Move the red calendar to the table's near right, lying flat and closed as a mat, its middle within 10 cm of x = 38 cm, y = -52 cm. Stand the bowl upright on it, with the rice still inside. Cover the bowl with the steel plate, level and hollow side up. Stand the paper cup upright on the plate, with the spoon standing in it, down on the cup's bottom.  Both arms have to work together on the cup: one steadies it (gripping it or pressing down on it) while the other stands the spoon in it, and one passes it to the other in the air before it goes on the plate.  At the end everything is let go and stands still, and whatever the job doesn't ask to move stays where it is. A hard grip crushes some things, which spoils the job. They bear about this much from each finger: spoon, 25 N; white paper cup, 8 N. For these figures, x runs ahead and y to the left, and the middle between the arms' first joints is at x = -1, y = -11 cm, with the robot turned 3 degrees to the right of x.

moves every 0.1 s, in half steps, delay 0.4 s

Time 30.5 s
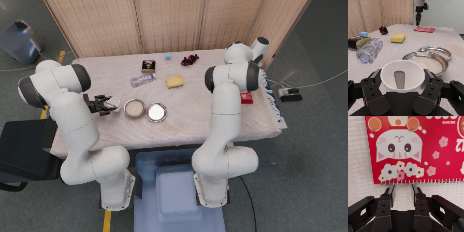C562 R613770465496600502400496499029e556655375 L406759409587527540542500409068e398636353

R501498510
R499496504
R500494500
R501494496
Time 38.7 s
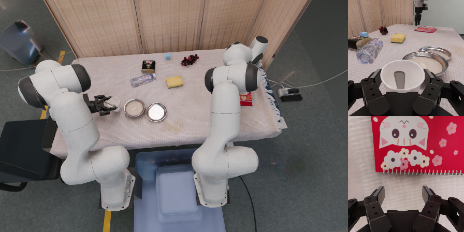C562 R616771467500600500400500505064e556658376 L406759409587527540542500409068e399636352

hold
hold
hold
R501504504
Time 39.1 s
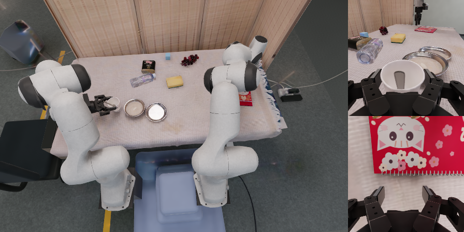C562 R615770466500600499400500506064e555657376 L406759409587527540542500409068e399636352

R501502504
R501502504
R501502504
R501502504
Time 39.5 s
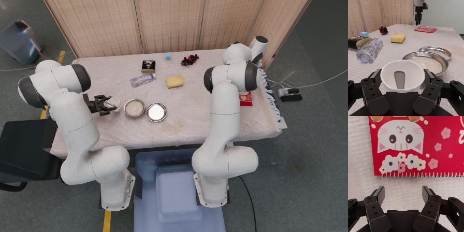C562 R615770465500600499400500507064e555656376 L406759409587527540542500409068e399636352

R501502504
R501502504
R501502504
R503502504
R501504504
R501504504
R502504502
R502514502
R504522501
R504530501500502500500
R506534501
R506534501
R506532503
R505528505
R505524505
R505518507
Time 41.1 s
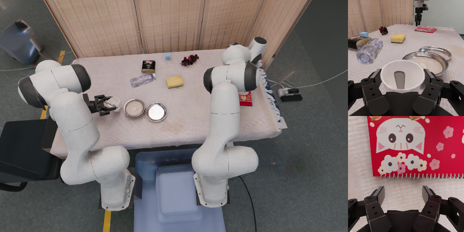C562 R615772465501600499400501506064e555658376 L406759409587527540542500409068e399636352

R505514507
R505510509
R503508508
R503508508
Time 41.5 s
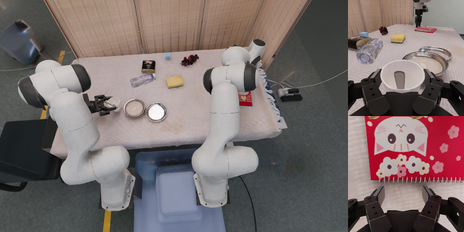C562 R615776464501600498400501506064e555659377 L406759409587527540542500409068e399636352

R503508508
R503508508
R503506508
R501504508
R499502506
R495502505
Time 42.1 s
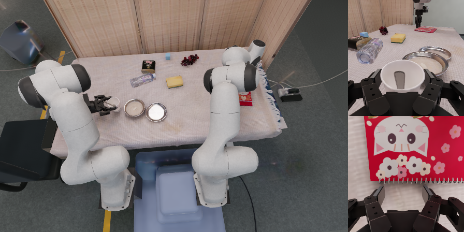C562 R615776464501600499400501506064e556659377 L406759409587527540542500409068e399636352

R496500503
hold
hold
hold
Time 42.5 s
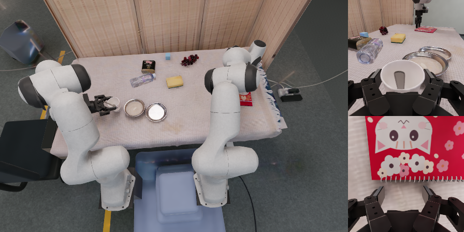C562 R616777465501600499400501507064e557661377 L406759409587527540542500409068e399636352

R499498496
R499498496
R499498496
R499498496
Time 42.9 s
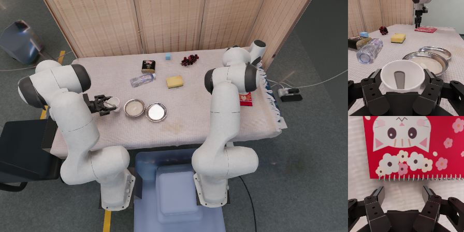C562 R616777465500600500400500507064e556661378 L406759409587527540542500409068e399636352

R499498496
R499498496
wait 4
R500496488
R499496478
R500496456500510500500
R498496437502518500500
R496492423502526498500
R492490410502530500500
R487492403500532500500
R480492405500532500500
R472490406500530500500
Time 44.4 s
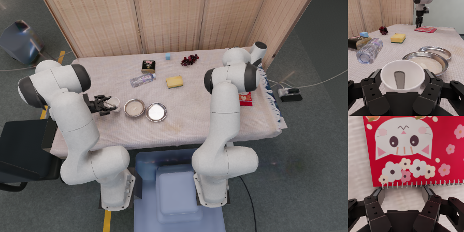C562 R617778462500600500401500512064e556659377 L406759409587527540542500409068e399636352

R468492407500528500500
R461492410502526500500
R457490412502524502500
R451492411502520502500
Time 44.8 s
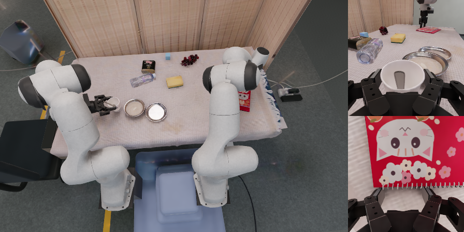C562 R618778451501600500404501527064e553653374 L406759409587527540542500409068e399636352

R447490414502518502500
R444490418502514500500
R440490419500512500500
R450490439500508500500
